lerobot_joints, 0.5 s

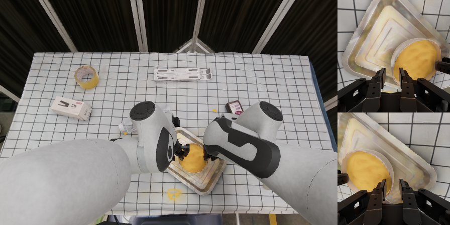R joints -9 5 19 -150 27 142 -66, 368 -136 73, -22 28 -93, 10 -95 -30, 24. L joints -6 9 -24 -147 -39 151 -44, 356 -9 74, -16 -33 -93, 10 -94 31, 26. Camera 216 21 858, 37 2 -93, 9 -100 1
{"right_j1.pos": -8.8, "right_j2.pos": 5.1, "right_j3.pos": 19.2, "right_j4.pos": -150.0, "right_j5.pos": 27.4, "right_j6.pos": 141.5, "right_j7.pos": -65.9, "right_grip.pos": 28, "left_j1.pos": -6.1, "left_j2.pos": 8.7, "left_j3.pos": -24.0, "left_j4.pos": -147.4, "left_j5.pos": -39.0, "left_j6.pos": 151.2, "left_j7.pos": -44.1, "left_grip.pos": 30}

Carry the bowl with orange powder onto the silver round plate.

{"right_j1.pos": -8.0, "right_j2.pos": 6.4, "right_j3.pos": 19.2, "right_j4.pos": -150.1, "right_j5.pos": 29.0, "right_j6.pos": 143.8, "right_j7.pos": -66.5, "right_grip.pos": 0, "left_j1.pos": -6.3, "left_j2.pos": 10.5, "left_j3.pos": -24.6, "left_j4.pos": -147.3, "left_j5.pos": -39.5, "left_j6.pos": 154.0, "left_j7.pos": -43.5, "left_grip.pos": 1}
